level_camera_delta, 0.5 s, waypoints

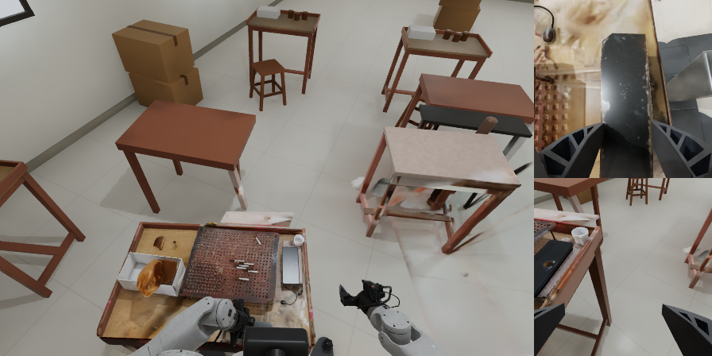R 343 1047 409, -20 58 79, 97 3 22, 89. L -57 1153 296, 36 93 8, -12 13 -98, 49. Camera 1205, 1 74 68, 100 -2 0

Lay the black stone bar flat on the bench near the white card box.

R500500500500500500499 L299498497501500500457
